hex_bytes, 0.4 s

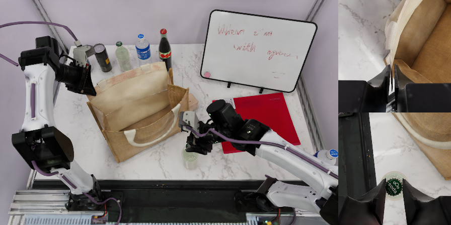R 36 792 312, -80 60 7, 13 5 99, 25. L -298 728 495, 48 81 33, 83 -29 -48, 7. Camera 970, -3 87 48, 100 4 0

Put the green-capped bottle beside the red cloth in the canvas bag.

8078077FD800800800FFF8008037FE8088047F8FFF
